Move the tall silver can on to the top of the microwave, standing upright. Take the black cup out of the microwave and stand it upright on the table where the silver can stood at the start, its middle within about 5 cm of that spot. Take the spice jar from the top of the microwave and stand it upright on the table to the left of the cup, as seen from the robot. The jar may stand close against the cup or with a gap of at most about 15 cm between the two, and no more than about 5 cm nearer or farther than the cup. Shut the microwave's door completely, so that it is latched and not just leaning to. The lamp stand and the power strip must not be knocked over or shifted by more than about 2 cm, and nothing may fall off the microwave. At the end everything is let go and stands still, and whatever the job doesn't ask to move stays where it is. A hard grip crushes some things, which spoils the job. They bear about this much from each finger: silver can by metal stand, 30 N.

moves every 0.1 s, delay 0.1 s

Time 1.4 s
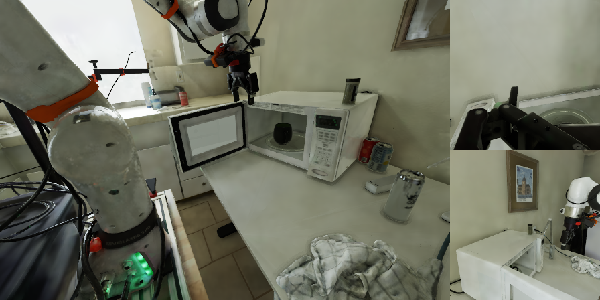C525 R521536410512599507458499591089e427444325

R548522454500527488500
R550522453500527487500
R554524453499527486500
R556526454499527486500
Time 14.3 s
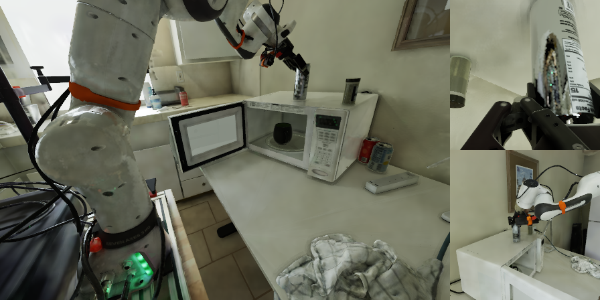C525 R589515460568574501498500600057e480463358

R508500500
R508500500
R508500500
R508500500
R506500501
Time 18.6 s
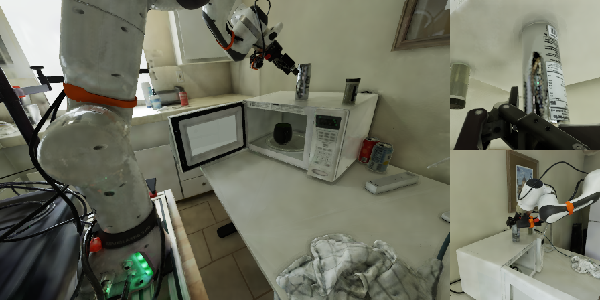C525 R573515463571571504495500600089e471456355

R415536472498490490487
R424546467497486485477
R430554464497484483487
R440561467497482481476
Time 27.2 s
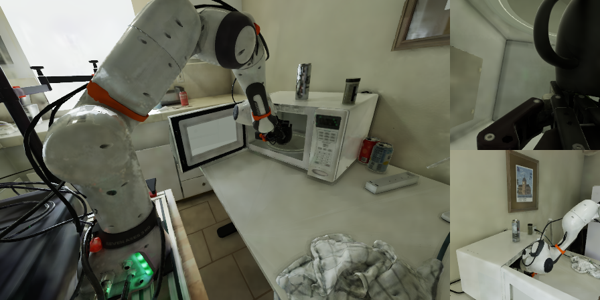C525 R584579477585537536455518587007e494484368

R501498499500501500494
R501498499
R501498499
R501498499
R501498500
R493492494
R485485488
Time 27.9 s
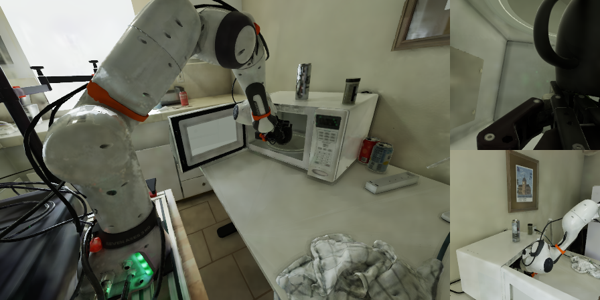C525 R584579477585538536455518588007e493482368

R473479477
R464472469
R457469458502501499494
R454466450503503499494
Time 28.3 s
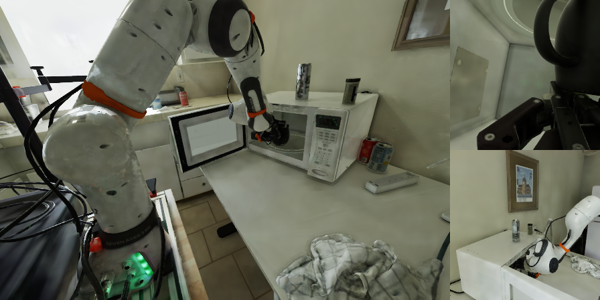C525 R575577470585539535455519587007e488475365

R451468439503505498494
R449471433503506498494
R449474427503508497494
R451475425503509497494
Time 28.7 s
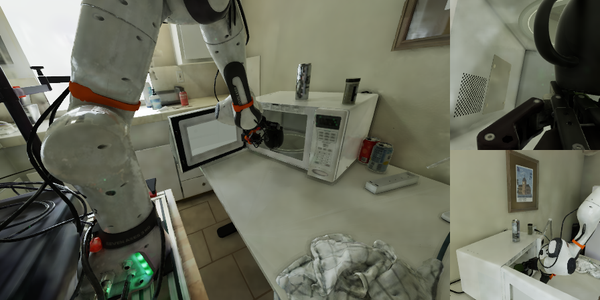C525 R559574448587541528461519590007e476460357

R463475422503510496494
R475475421504511496494
R495476421504513496494
R509477422504515496494
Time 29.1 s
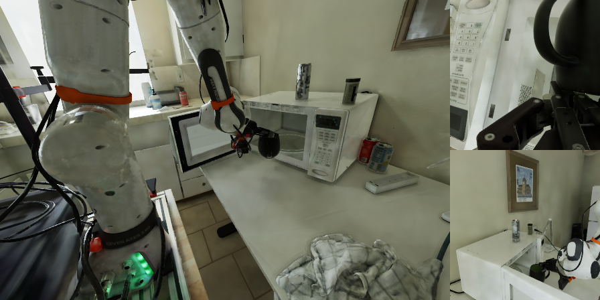C525 R551574424589541518472520594007e466452350

R525479427504515496494
R535482433504515496494
R543484438504515496494
R548486442504515496494
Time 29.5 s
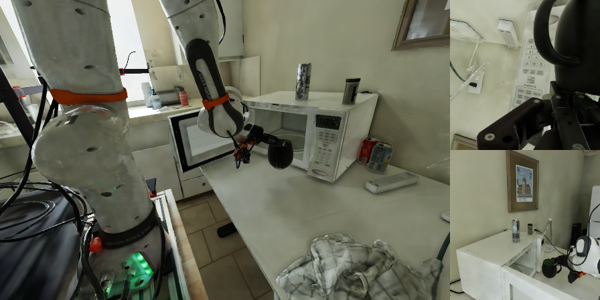C525 R559573397591540501490521597007e462449344

R551488445503515496494
R554489447503515496494
R559492451503515496494
R565494454503515496494
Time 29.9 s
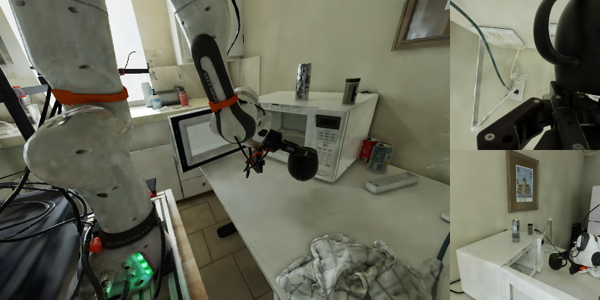C525 R572573371590539482511521597007e466450340

R572499458503515497494
R577503461502515497494
R584506466502515498494
R589508470501514498494
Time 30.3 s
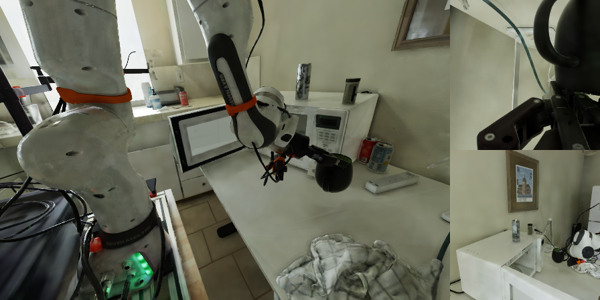C525 R587573355587538467527518594007e474453339

R594510476500514499494
R598513480500513499494
R596517484500512499494
R593521486500511499494
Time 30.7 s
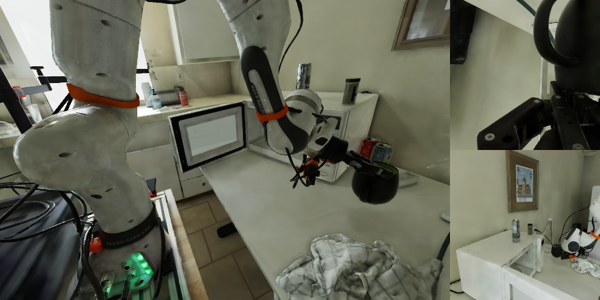C525 R611576342579538452545518588007e489463338

R575528493500507499494
R558533500500504499494
R540532506
R529528510
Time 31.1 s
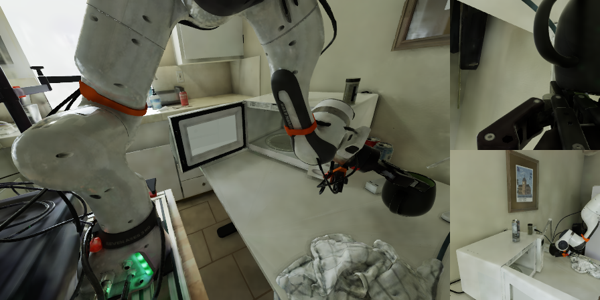C525 R622584338576538447550518585007e498472339

R523521511
R521516511
R519508511500499497494
R519503512500498497494
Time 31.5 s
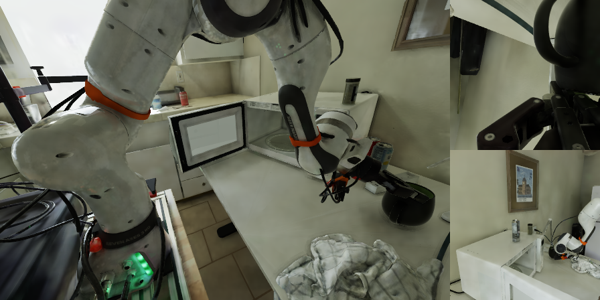C525 R623591338575539446550519584007e502477339

R518499512500498497494
R517499512500498497494
R516499512500498497494
R516499512500498497494
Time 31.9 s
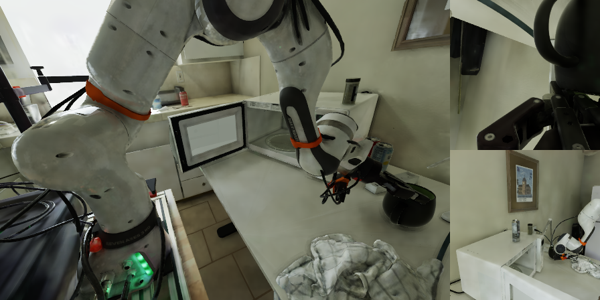C525 R624591338575539446551519584007e503479339

R514499512500498497494
R511499509500498498494
R507499506
R504498502
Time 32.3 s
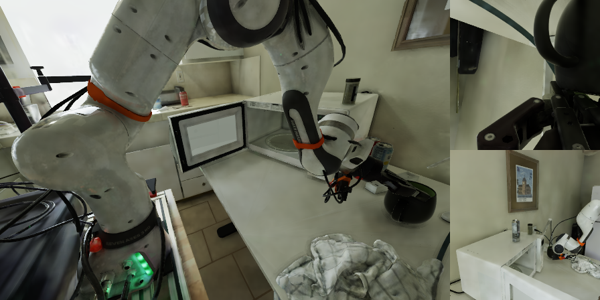C525 R628591341576538447550517585007e504481340

hold
R499499499
R498499498
R498499498
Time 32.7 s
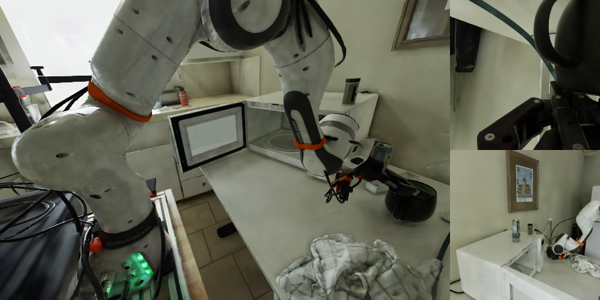C525 R628591341577537448550518585007e505481340

R498498498500500500528
R498496498500500500528
R498497498500500500527
R495502499501500501517
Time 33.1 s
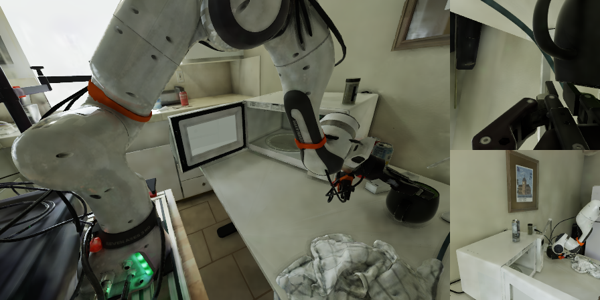C525 R630588341577535447550517585026e505481340

R493507500501500502508
R492510499
R492511500
R492511500
R492511500
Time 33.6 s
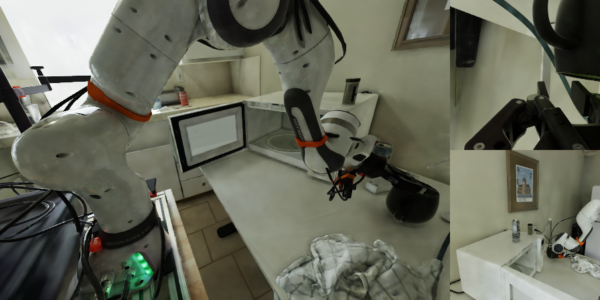C525 R630588341577535447550517585034e504480340

R493509500
R495507500
R498504500
R499502500
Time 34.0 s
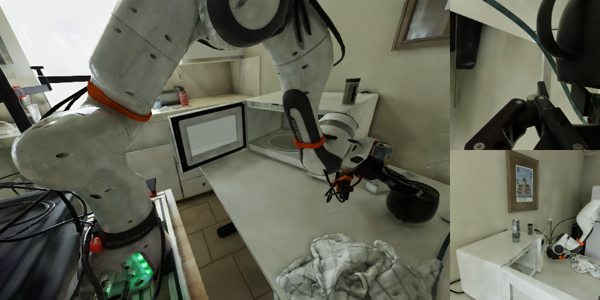C525 R628590341577536447549518585034e504480340

hold
hold
hold
hold
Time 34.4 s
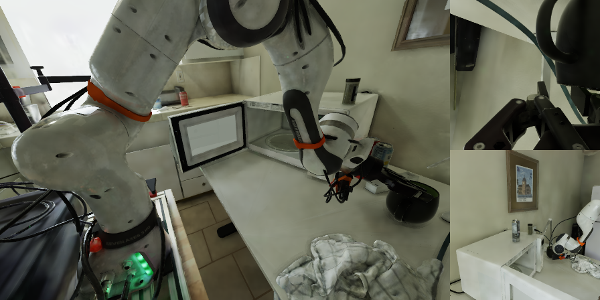C525 R628590341577537448549518585034e504480340

R498489501
R496478503
R493464505
R488453506500500502500
R481443509502499505500
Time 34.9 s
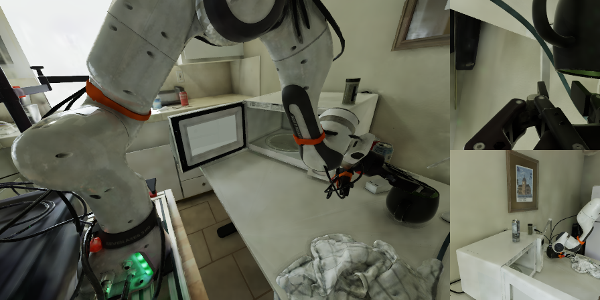C525 R628582343577537448550515585034e500474339

R475435512503498508500
R469428516506497512508
R464424519508496514508
R461422521510495515510
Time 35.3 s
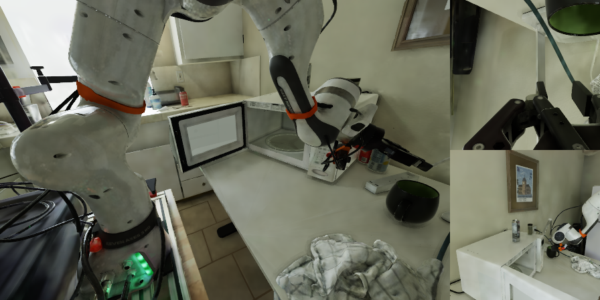C525 R623564349575547453547512587043e490464337

R460423522510494515500
R460425524510493516508
R462428527509492516505
R466433534508490516509
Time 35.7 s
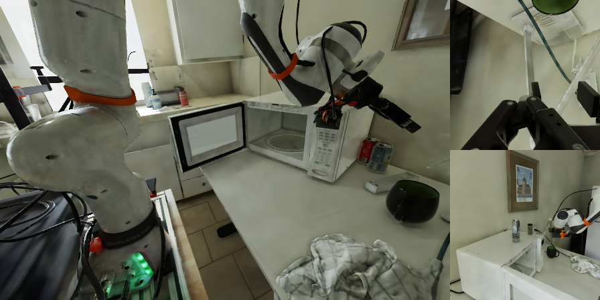C525 R614540358568564465541507591052e474452334

R470437541508488516505
R477444550507484517509
R483449556506482517505
R493455563504480516509
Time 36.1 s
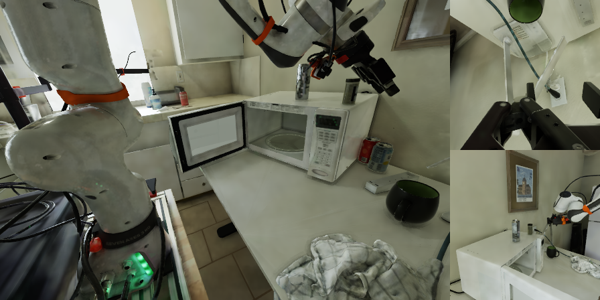C525 R605521373561577481527502596062e463448334

R499461569502478516505
R506469576501476516508
R512476582501475516500
R517484581501475515507
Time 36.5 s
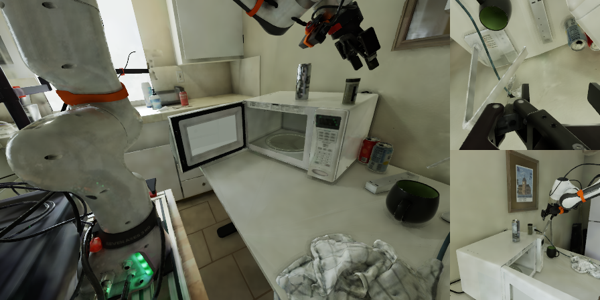C525 R603508393553585495505503600071e465449337

R521490578501476514500
R521495563501480512500
R520497551501483510500
R516500533501489508500
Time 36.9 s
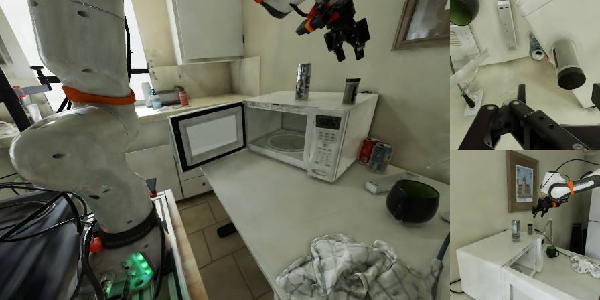C525 R606504412544589505485502599075e476454341

R512501520501493506500
R508502511501496504500
R504502508501497503500
R501503506500497503500
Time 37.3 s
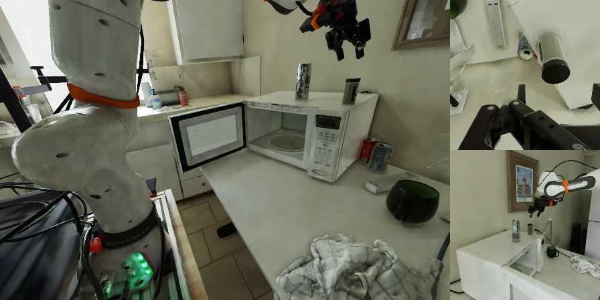C525 R608504415542590507481501598075e481458343

R500503506500497503500
R501502505500498503500
R502502503
R503501501
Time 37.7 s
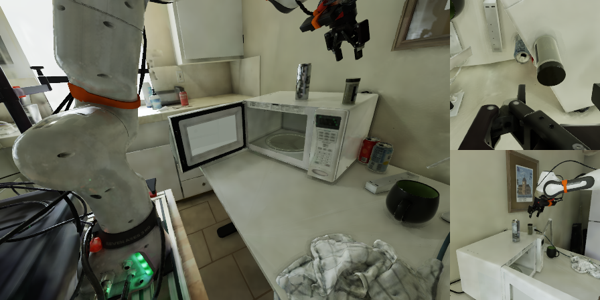C525 R608505417539592508479500598075e483459344

R502500499
R501500498
R500499498
R499499498
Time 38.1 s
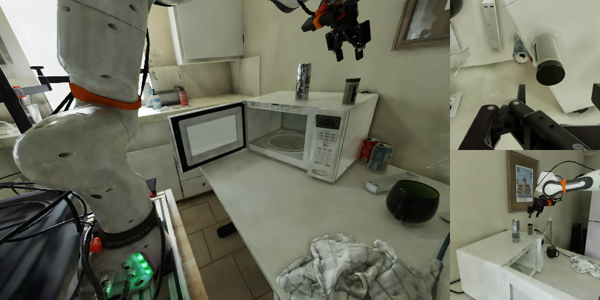C525 R609505417539592508479500598075e484460344

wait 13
R499501500
R499502500
R502509501500496500500
R506516502500492500500
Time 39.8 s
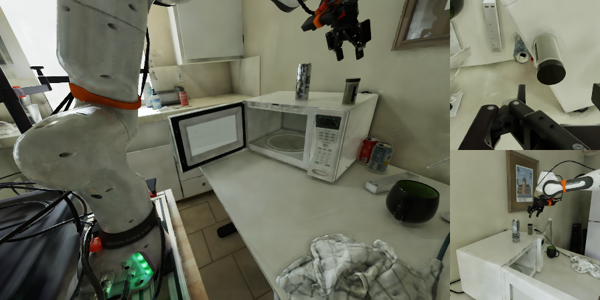C525 R609505417539592508478501598075e484460344

R511524503500487499500
R517529505501484499500
R522534506502483499500
R524538509503483499500
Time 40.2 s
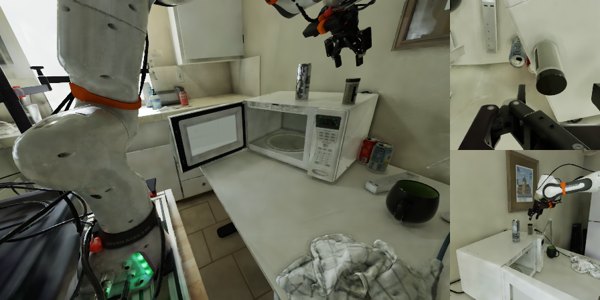C525 R610512417537592511465502594075e485461343

R524537511503487499500
R522534513503490498500
R519528514503494498500
R518524513503496498500
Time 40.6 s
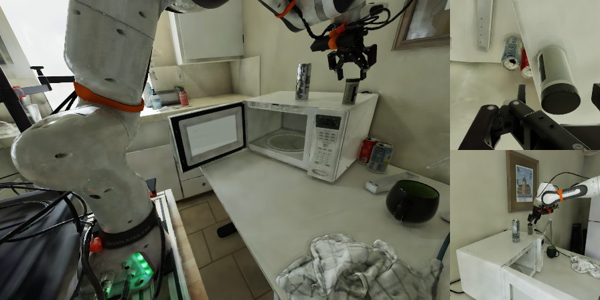C525 R615524418535592515456502590075e490464343

R514515511503498498500
R512507509503498498500
R511501508502498498500
R510499507502499498500
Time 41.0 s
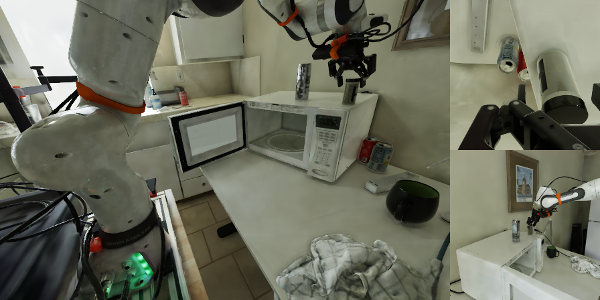C525 R616528419534592516455501589075e492466344

R510498507502499498500
R510498507502499498500
R509499506
R509500504
R507501501
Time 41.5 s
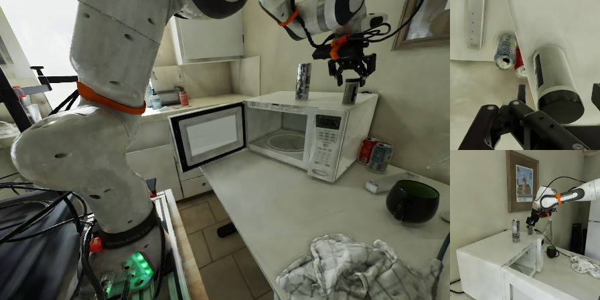C525 R617527421535592518454500589075e492467344

R505501499
R502500499
hold
hold
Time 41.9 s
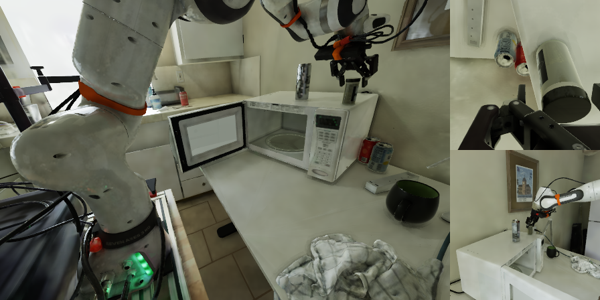C525 R619527421536591519454500589075e494468344

R498499500
R498500499
R498500499
R498500499
R498500499
R498500499
R498500499
R498500499
R498500499
R498500499
R498500499
R498500499
R498500499
R498500499
R498500499500500500460
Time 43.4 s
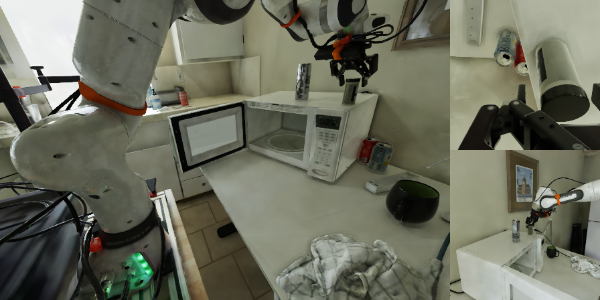C525 R619527421536591519454500589075e494468344

R498500499500500500460
R498500499500500500460
R499500499500500500460
R500500499500500500460
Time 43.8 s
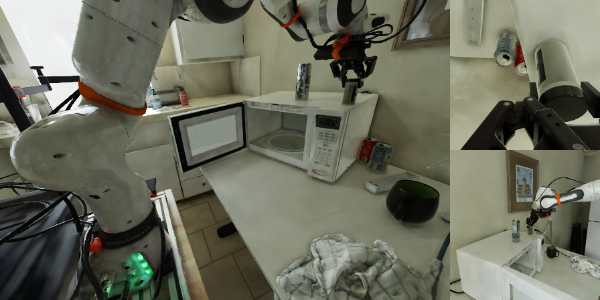C525 R618527421536592518454500589045e493468344

R500500499500500500460
R501500499500500500460
R501500499500500500460
R501488498
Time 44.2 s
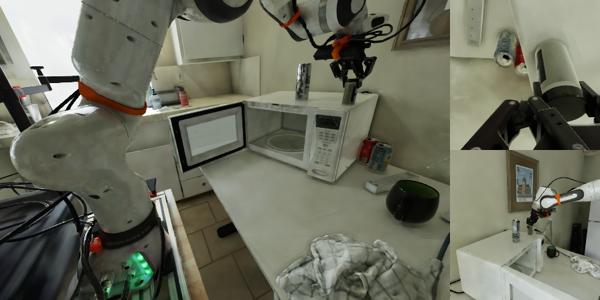C525 R618527421536592518454501589045e493467343

R500476498
R496468483500492500490
R492462470500485500490
R488470455501478501490
R483482445502473502490
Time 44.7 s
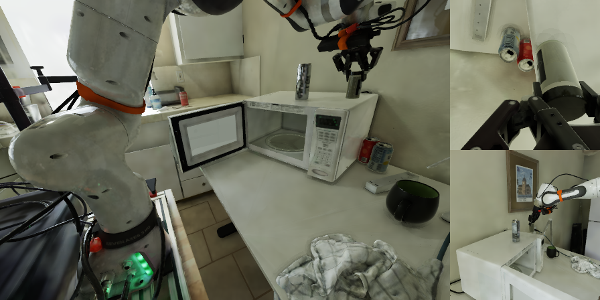C525 R618518414535591521444503583045e490464339

R478492441502470502490
R476497442502469501490
R475499445501469501490
R476500449501469500490
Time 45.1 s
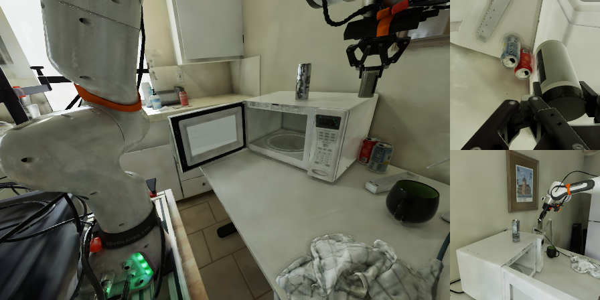C525 R613518393526592530423501563045e485459330

R479506455502469500490
R482511459503468500490
R489527467504468500490
R495539474504468499490
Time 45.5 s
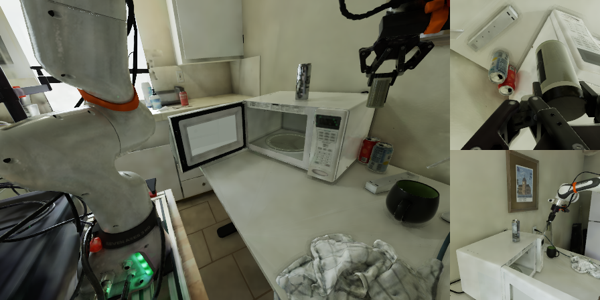C525 R607524376514593534407501537045e483457323

R504556490505471499490
R512568503506474499490
R518575512506476499490
R525579514506478498490
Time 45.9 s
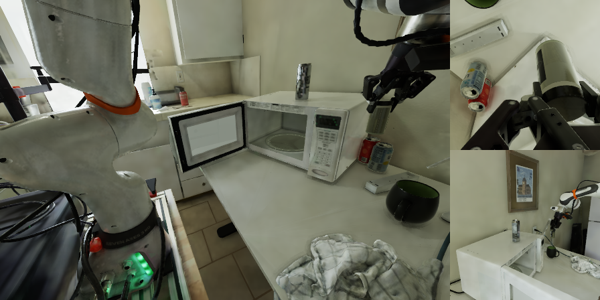C525 R605544371502593537401498510045e489462319

R529580515505479498490
R533579515504480497490
R536579514504481497490
R537580513504481497490
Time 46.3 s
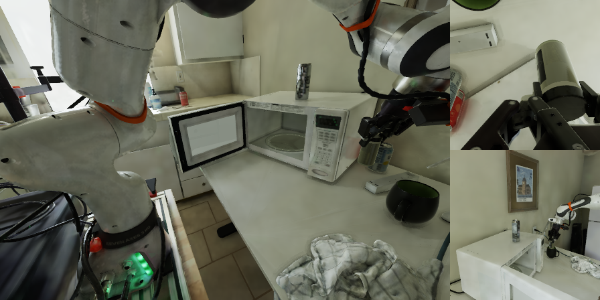C525 R607570373493592537401497489045e501475317

R537578514504485497490
R536576514504488497490
R533563512503493497490
R530550510503496497490
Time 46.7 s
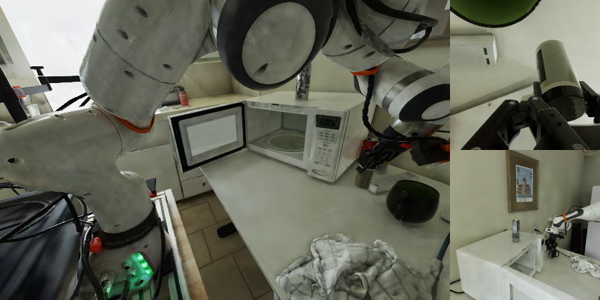C525 R611594375487592537403497475045e511491318

R526535508502499496490
R523524505502500496490
R520513504502500497490
R517506503502500497490
